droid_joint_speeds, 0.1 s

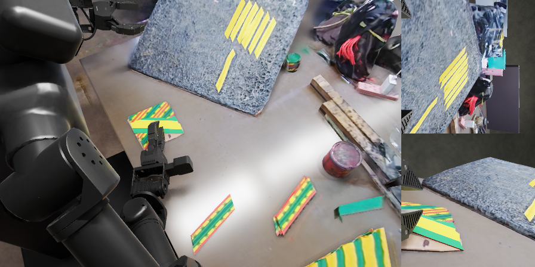R joints -25 -57 101 -124 -99 -30 9, 227 45 53, 41 89 -22, 17 -30 -94, 27. L joints 59 23 45 -142 44 13 -15, 351 383 216, 95 -16 -27, -17 -99 -1, 108. Camera 135 -485 885, 22 46 -86, 89 -45 -1

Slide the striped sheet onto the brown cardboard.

[-0.03, -0.33, 0.01, -0.11, -0.05, 0.07, 0.18, 0.73, 0.00, 0.00, 0.00, 0.00, 0.00, 0.00, 0.00, 0.00]
